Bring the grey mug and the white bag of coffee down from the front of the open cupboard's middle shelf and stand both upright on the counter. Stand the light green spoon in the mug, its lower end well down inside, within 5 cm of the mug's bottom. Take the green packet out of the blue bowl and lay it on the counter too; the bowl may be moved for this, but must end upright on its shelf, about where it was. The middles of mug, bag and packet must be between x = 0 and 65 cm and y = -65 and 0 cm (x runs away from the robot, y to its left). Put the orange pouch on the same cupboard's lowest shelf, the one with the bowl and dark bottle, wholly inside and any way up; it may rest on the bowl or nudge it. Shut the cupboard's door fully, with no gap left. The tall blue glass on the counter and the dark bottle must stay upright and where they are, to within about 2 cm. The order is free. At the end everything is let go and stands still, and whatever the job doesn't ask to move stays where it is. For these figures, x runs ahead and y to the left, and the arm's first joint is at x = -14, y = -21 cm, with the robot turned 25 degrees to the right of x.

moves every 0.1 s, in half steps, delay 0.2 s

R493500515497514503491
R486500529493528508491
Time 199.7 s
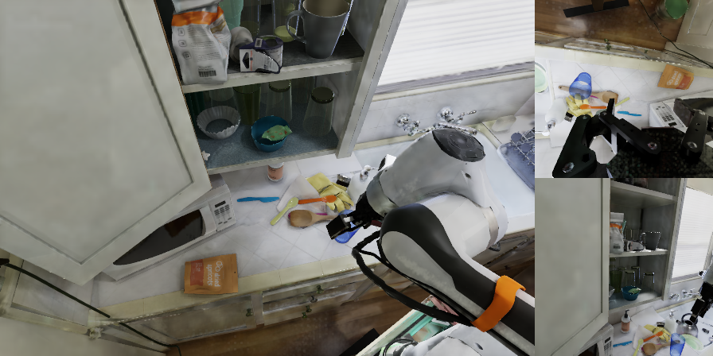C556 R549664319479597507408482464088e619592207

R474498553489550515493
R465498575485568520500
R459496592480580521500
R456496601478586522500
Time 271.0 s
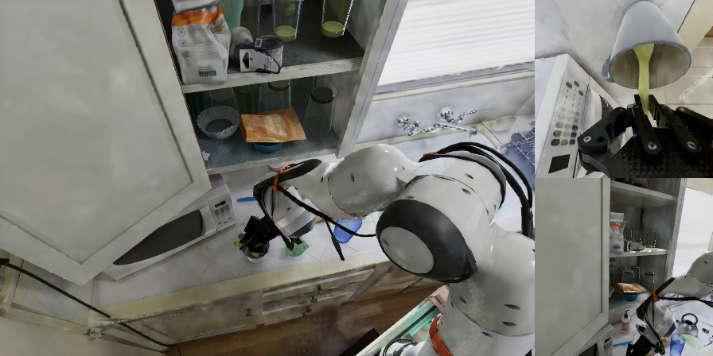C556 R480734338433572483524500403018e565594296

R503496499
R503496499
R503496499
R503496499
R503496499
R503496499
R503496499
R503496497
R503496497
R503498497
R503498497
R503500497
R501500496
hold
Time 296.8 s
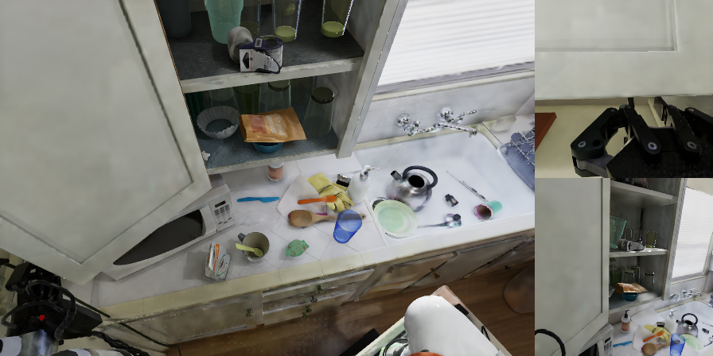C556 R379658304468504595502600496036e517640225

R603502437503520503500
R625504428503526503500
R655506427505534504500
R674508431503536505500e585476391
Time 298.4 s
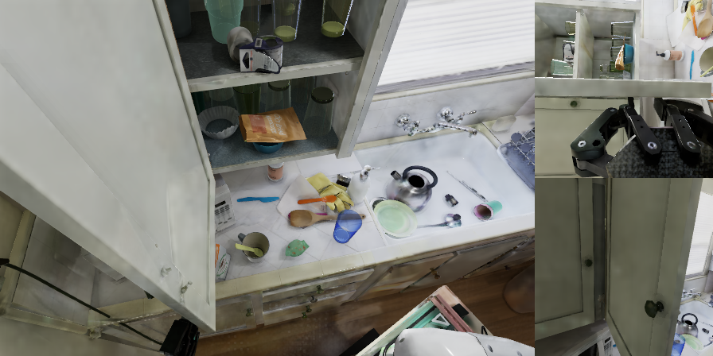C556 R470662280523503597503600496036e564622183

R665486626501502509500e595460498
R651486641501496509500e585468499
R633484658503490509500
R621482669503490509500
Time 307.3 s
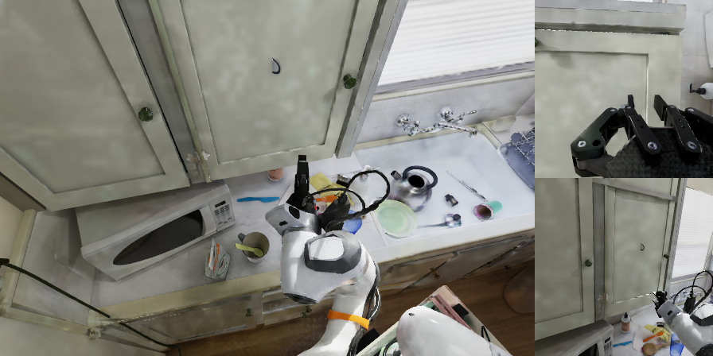C556 R526655367508502600502600498036e530657199

done
